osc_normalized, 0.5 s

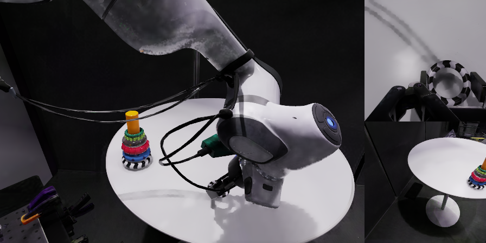R 536 -239 56, 5 57 -82, 100 -7 1, 61. Camera 178 -483 491, 60 64 -48, 73 -69 -1

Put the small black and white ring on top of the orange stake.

[-0.090, 0.516, 0.487, 0.007, -0.001, -0.010, -0.04]
